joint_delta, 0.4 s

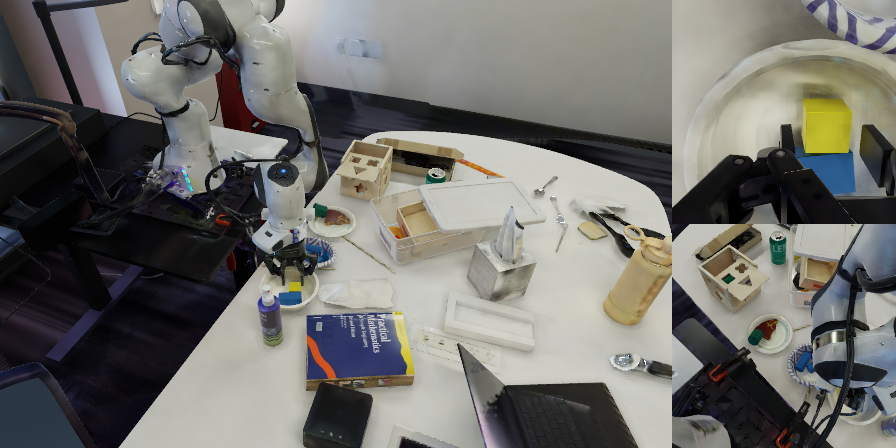R joints -23 39 4 -146 31 186 20, 353 -167 57, 0 0 -100, 95 31 0, 45. Camera 733 -928 984, -25 72 -65, 95 33 0

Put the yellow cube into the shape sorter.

R485548511531496520492501
